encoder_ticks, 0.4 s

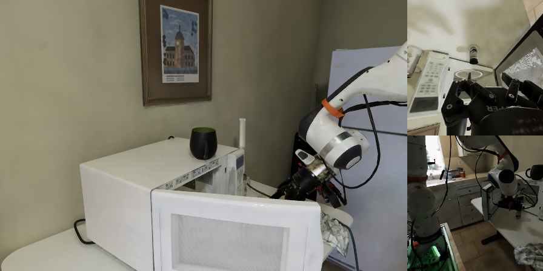R joints 13 10 -17 -136 98 151 -127, 583 13 186, 57 42 -71, -57 82 2, 88. Camera 240 738 602, 65 -72 -22, -74 -67 1
2200,2158,1858,503,3166,3770,606,88

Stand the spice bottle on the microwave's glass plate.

2127,2290,1843,557,3321,3576,382,88
